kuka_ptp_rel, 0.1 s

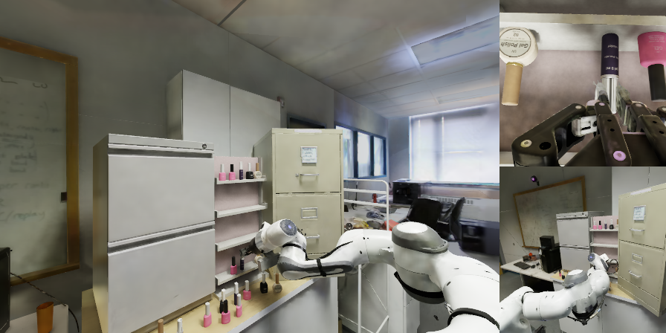R joints -72 78 80 -96 -116 149 45, 822 -141 149, 83 1 -56, 0 100 1, 16. Camera 35 452 573, 77 -63 1, -63 -77 -1

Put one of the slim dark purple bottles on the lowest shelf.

PTP_REL {A1 -0.05, A2 -0.11, A3 -0.04, A4 -0.04, A5 0.08, A6 0.07, A7 0.00}
GRIP(0.0)
